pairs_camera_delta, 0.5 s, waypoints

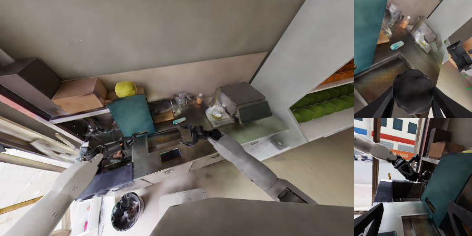R 25 101 595, -99 -4 -14, -3 -89 46, 88. L -267 131 625, 77 -34 54, 58 3 -81, 48. Base. Head -8 52. Camera 778, 0 -61 -79

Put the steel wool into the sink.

R: position x=+59 y=+17 z=+3 rotation rx=-10.2 ry=+24.8 rz=+5.9 grip=+2 | L: position x=-129 y=+13 z=+59 rotation rx=-3.4 ry=-28.6 rz=+7.9 grip=-42 | base forward=+0 left=+0 turn_left=+0.0
